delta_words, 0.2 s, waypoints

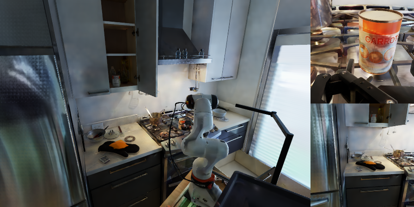R 328 774 1456, -36 27 89, 93 0 38, 88. Camera 870, 0 33 94, 100 0 0

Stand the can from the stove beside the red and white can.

R left 9 down 6 away 19 close 1
